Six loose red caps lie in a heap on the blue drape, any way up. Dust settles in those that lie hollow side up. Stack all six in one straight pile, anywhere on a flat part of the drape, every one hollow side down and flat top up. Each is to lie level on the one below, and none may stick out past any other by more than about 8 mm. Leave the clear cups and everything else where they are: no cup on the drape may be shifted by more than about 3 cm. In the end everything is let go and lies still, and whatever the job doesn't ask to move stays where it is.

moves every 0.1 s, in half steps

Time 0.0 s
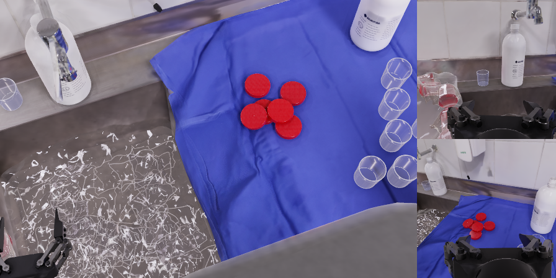C567 R585687337443557559572502569090e630653203 L423721312483527595598497518089e452701154

R476522518
R449542534501498498500
R417562545493480489492e557454598
R406570552488464477492e576422652
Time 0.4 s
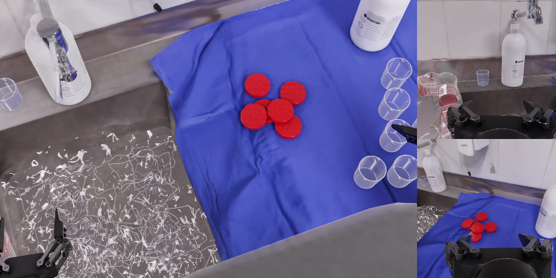C567 R576695345442561554568499573086e635650215 L423721312483527595598497518089e452701154

R402582553483450467483
R403580556482444463488
R402578557483440461484
R400574559483440461490
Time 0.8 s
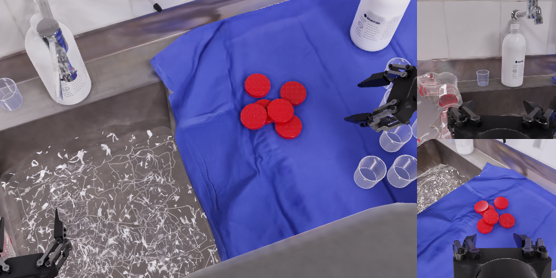C567 R560710356446581524536496593068e642639257 L423721312483527595598497518089e452701154

R400574559484446466494
R402572559487452469500
R421566544492468479500
R434558532495482490500
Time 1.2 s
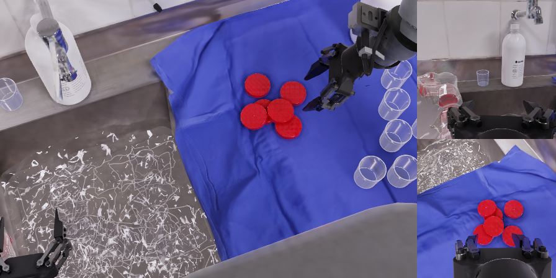C567 R543723366457590505509499600064e631636292 L423721312483527595598497518089e452701154

R468536515497494495500
R488516505
hold
hold
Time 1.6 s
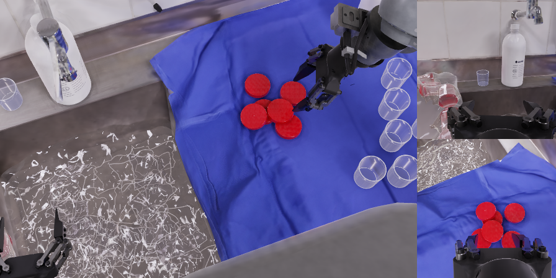C567 R541726368459591504508500600064e628636298 L423721312483527595598497518089e452701154

hold
R490538499
R475576499497500501500
R476584490
R483570493
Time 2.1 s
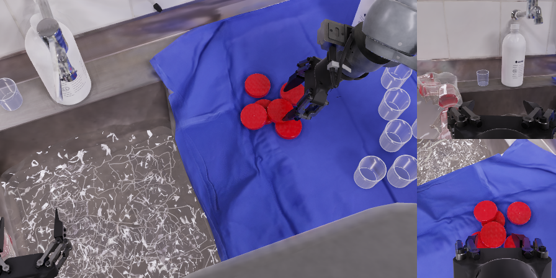C567 R537738368458591503508500600064e625638301 L423721312483527595598497518089e452701154

R489540495
R495520496
R498504499500500500460
R500502500500500500460
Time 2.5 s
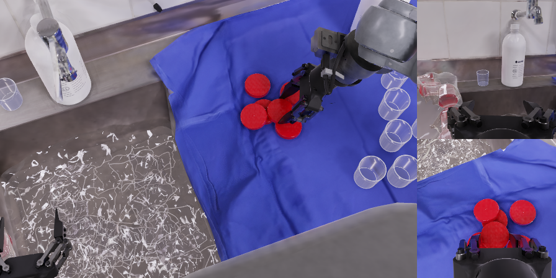C567 R536742367458591503508501600053e624639303 L423721312483527595598497518089e452701154

R500500500500500500460
R500500500500500500460
R500500500500500500460
R500500500500500500460
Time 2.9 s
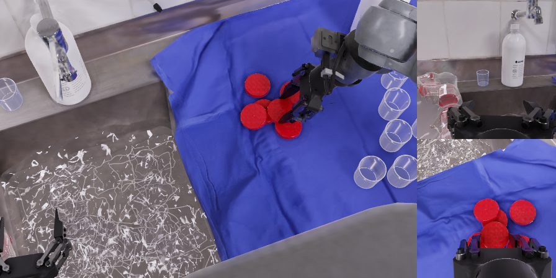C567 R536742367458591503508501600051e624639303 L423721312483527595598497518089e452701154

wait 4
R510476509
R521452521500496500490
R543454549504496501490
R557470566504496501490
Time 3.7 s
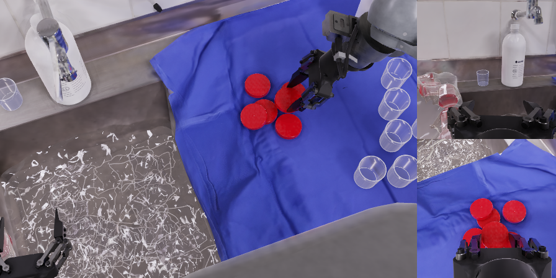C567 R541735372458591501504501600051e624638302 L423721312483527595598497518089e452701154

R552496554
R534512538503498499490
R514512515
R508506502
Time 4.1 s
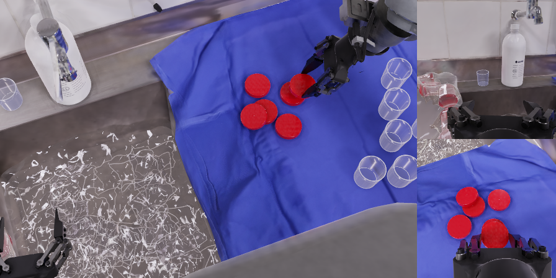C567 R547736379458591502503500600051e623637304 L423721312483527595598497518089e452701154

hold
hold
R487512500499500497506
R475522500499500496500
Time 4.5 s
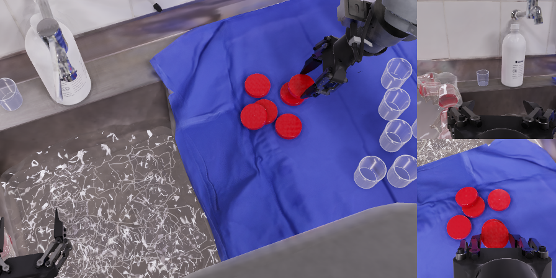C567 R546737379459591502504500600051e622638304 L423721312483527595598497518089e452701154

R475526500
R486524498
R496516499498500499514
R500508500500500500512
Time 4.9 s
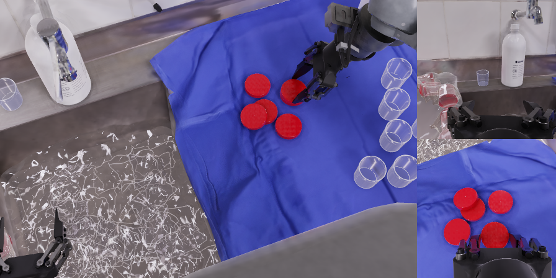C567 R543741379460592501503500600058e620639307 L423721312483527595598497518089e452701154

R500502500500500500509
hold
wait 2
R493480502501492496500
R486460504502482494500
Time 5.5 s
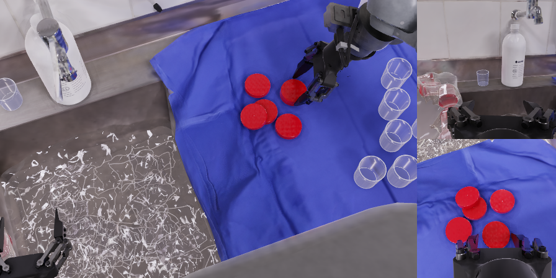C567 R544741378461592500501501600063e620638307 L423721312483527595598497518089e452701154

R462458515505456489500
R449472524507436483500
R435484526508426480500
R432490525508424480500
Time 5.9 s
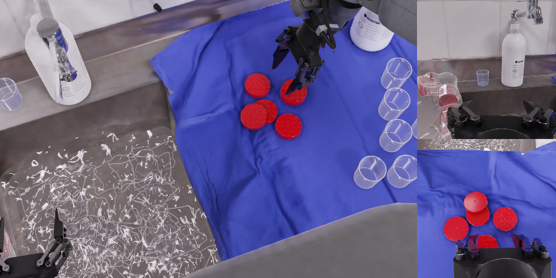C567 R536735381473596490462499592063e608635318 L423721312483527595598497518089e452701154

R439504521507442485500
R446514519504460489500
R474514509502480492500e450490524
R487506502501494498500e478488510
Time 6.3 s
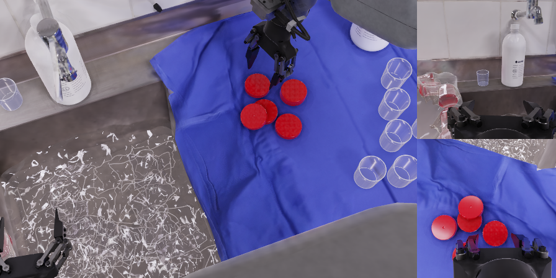C567 R526737384485598486435501576063e592633327 L423721312483527595598497518089e452701154

hold
R499496504
R499498504
R499498504
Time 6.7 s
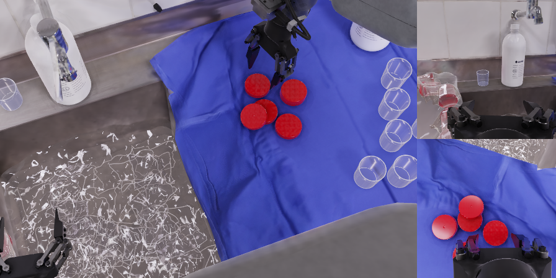C567 R526736384485598486435501576063e592633327 L423721312483527595598497518089e452701154

hold
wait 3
R496518499503500499500
R494536498
R496542492
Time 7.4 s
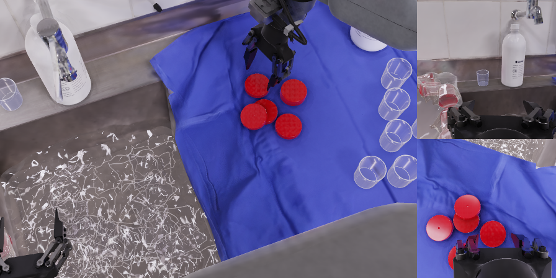C567 R525740385485598487435500576063e591633327 L423721312483527595598497518089e452701154

R500536494499498496500
R501522498
R501514498
R503506499500500500460e497490501
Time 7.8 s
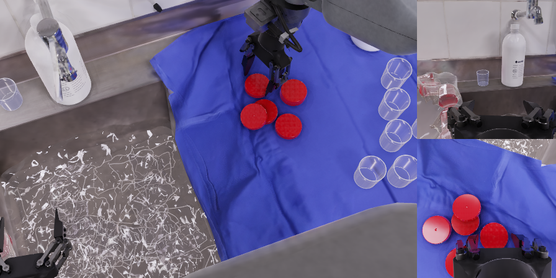C567 R525744384486598487435500576058e590635328 L423721312483527595598497518089e452701154

R504504499500500500460e498490499
R502500501500500500460
R500500500500500500460
R500500500500500500460
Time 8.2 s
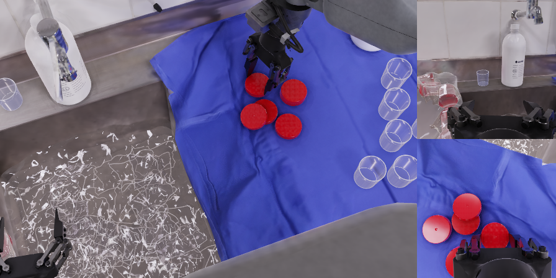C567 R525744384486598487435500576051e589634328 L423721312483527595598497518089e452701154

R500500500500500500460
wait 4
R500484500
R501466498
R511440499
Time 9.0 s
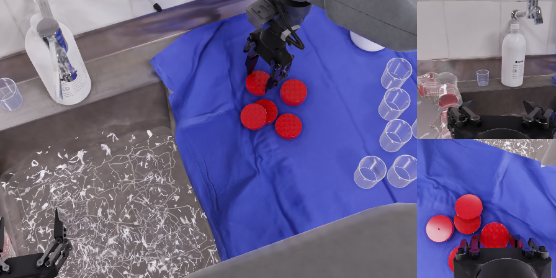C567 R525742384486598487435501576051e590633328 L423721312483527595598497518089e452701154

R520422498
R552430495499498504490
R579448489498494506490e561464465
R590482488e557476465
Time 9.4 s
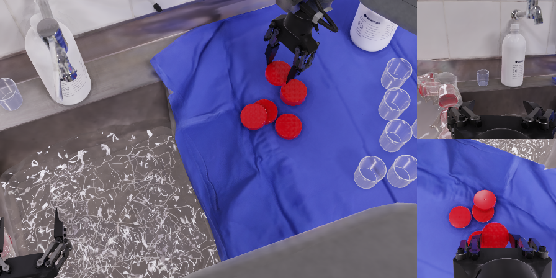C567 R534729382485598485432500573051e598627324 L423721312483527595598497518089e452701154

R581506490499500502490
R547526492
R525536495
R508524496
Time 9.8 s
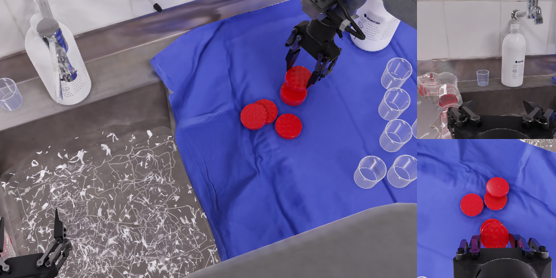C567 R544732381484598485432499573051e604627320 L423721312483527595598497518089e452701154

R505510497e495494503
Re495492503
hold
hold
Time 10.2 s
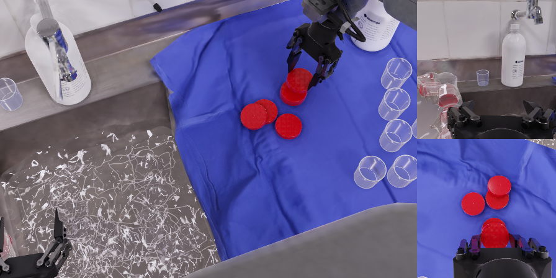C567 R545734381484598485432500573051e604626320 L423721312483527595598497518089e452701154

hold
hold
R493512496501498498506
R487526489
R490532486
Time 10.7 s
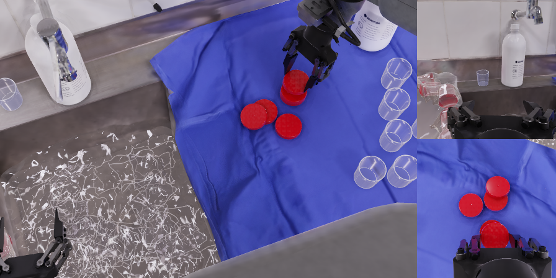C567 R543736381484598486432500573051e603626321 L423721312483527595598497518089e452701154

R495530488
R500518494501500498514
R501508496501500498513
R501502496501500498509
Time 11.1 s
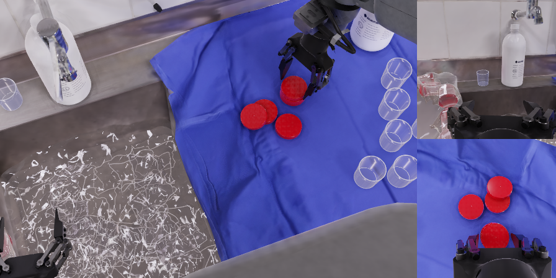C567 R542739380485598486432500573062e602627321 L423721312483527595598497518089e452701154

Re496492501
hold
hold
hold
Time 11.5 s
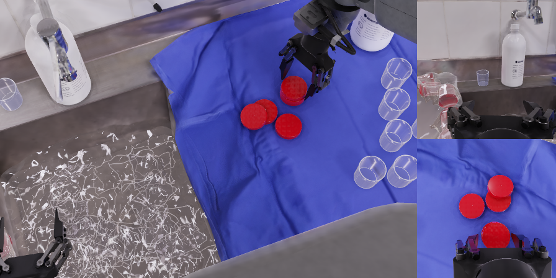C567 R543739380486598486432500573063e602626321 L423721312483527595598497518089e452701154

R498476493502488501500
R499450489504476499500
R497452470511448497500
R493466450516422495500
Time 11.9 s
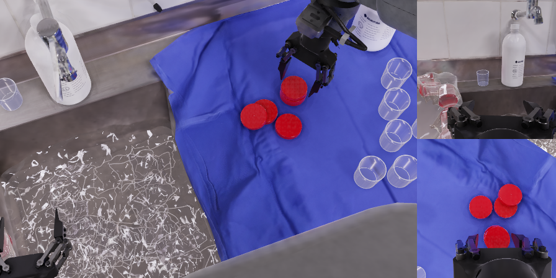C567 R542732376491599488414498551063e605623319 L423721312483527595598497518089e452701154

R486490431517410493500
R486504431517410493500
R490524438512430495500
R492538451507452498500
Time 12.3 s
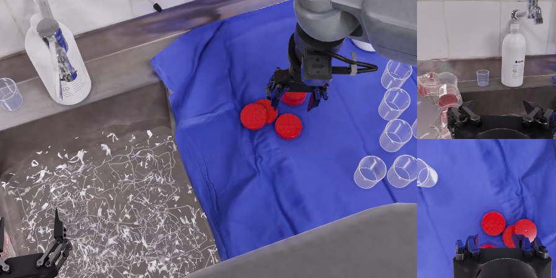C567 R539732365499600497400499500063e608621316 L423721312483527595598497518089e452701154

R498528472503478499500
R503514484498494499500
R503502499
hold
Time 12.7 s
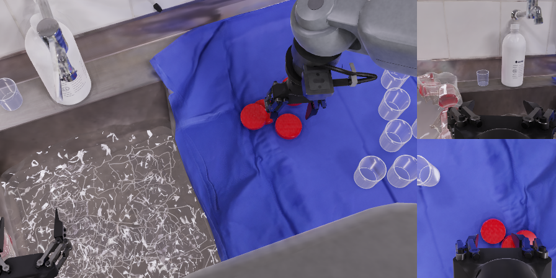C567 R538736362500600498401500490063e609622316 L423721312483527595598497518089e452701154

hold
hold
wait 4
R501518498503500499500
R501536498
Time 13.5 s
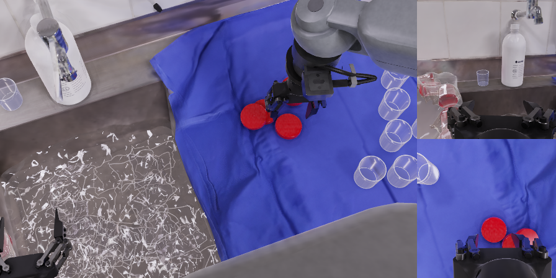C567 R538737363500600499400500491063e608622316 L423721312483527595598497518089e452701154

R502542492
R502536494
R503522499
R501514498
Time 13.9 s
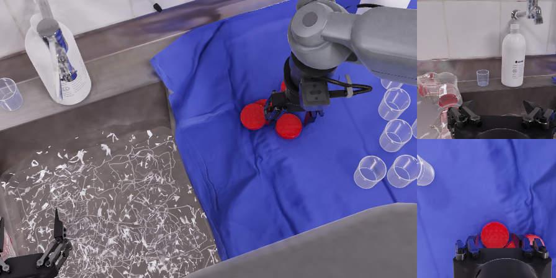C567 R538743362501600499400500490063e607625318 L423721312483527595598497518089e452701154

R500506500501500498460
R502502501501500498460
R502500501501500498460
R502502501501500498460
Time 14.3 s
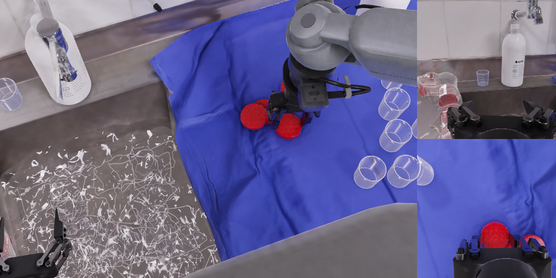C567 R538744362501600499400501490050e607625318 L423721312483527595598497518089e452701154

R500502500500500500460
R502500501500500500460
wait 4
R500484500
R500466500
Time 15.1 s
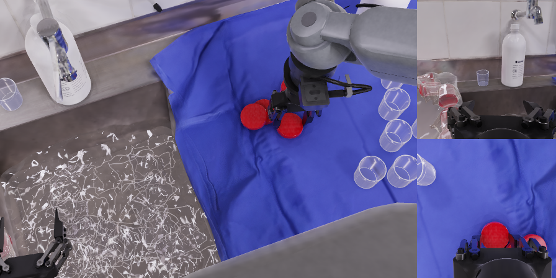C567 R539742362502600499400502490050e607624318 L423721312483527595598497518089e452701154

R497440510500506500490
R498422520501512503490
R502424555503522503490
R510436583503530503490
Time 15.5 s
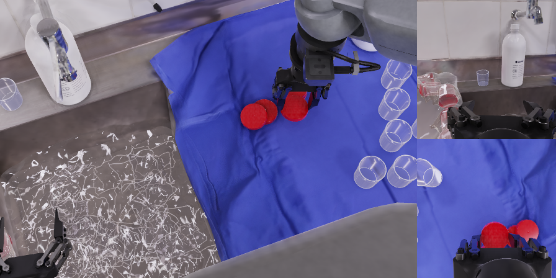C567 R540731365501600498400501499050e608620316 L423721312483527595598497518089e452701154

R512466590502528501490
R508490580502524501490
R505518545500514500490
R500532519500506500490
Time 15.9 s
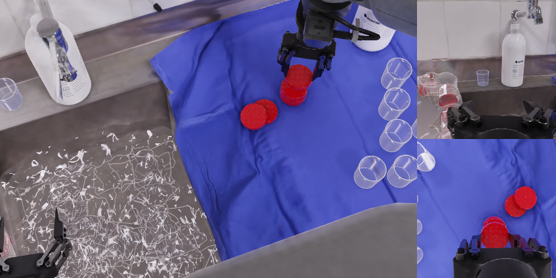C567 R543729380500600499401500516050e604620319 L423721312483527595598497518089e452701154

R497524503
R498508499
hold
R496500501
hold
R496500501
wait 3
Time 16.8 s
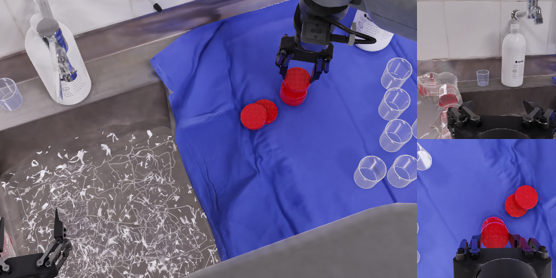C567 R542731380500600499401501516050e603621320 L423721312483527595598497518089e452701154

R499514497500500500506
R499528496
R502530494
R504524495
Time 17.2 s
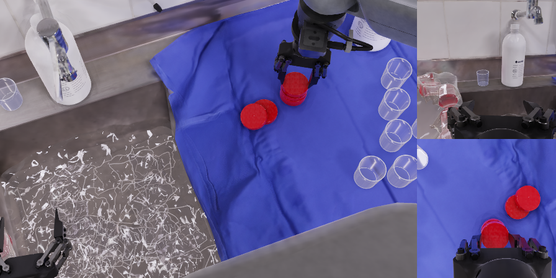C567 R542735380500600499401500516051e602622321 L423721312483527595598497518089e452701154

R503514499500500500514
R502506501500500500513
R502502501500502500510
hold
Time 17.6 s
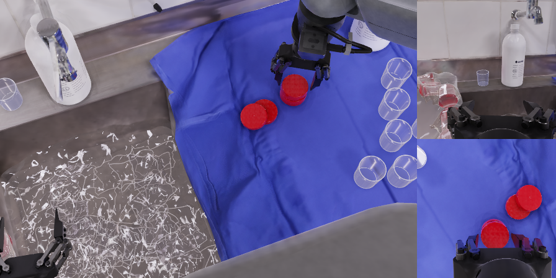C567 R542736380500600499401500516063e602623321 L423721312483527595598497518089e452701154

hold
hold
R501484498
R501468498
R471458485503518497500
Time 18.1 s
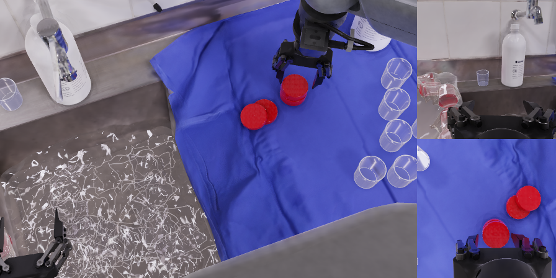C567 R542733379501600499402501520063e602621321 L423721312483527595598497518089e452701154

R443456468504536495500
R410478445504558493500
R400498439505580489500
R416524440501560490500
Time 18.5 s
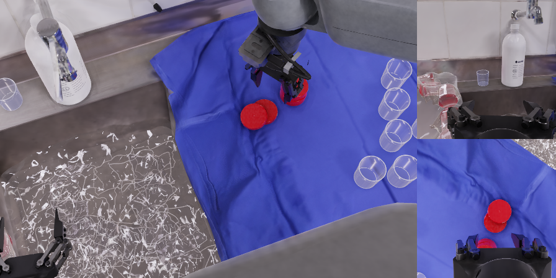C567 R530729372506600501419504559063e596618324 L423721312483527595598497518089e452701154

R435540452500534494500e434502530
R466530475501514498500e462500515
R491512489
hold
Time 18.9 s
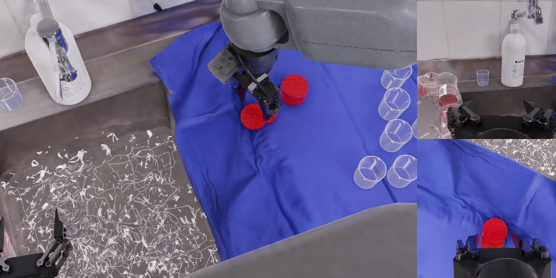C567 R522735366509600500429506570063e588619327 L423721312483527595598497518089e452701154

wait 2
R498516499
R498534499
R503538499
R504534499
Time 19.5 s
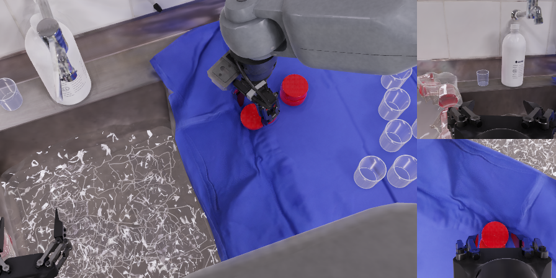C567 R522740366508600500429506570063e587621328 L423721312483527595598497518089e452701154

R503520503
R502512501
R501504503501500498460
R499502502501500498460
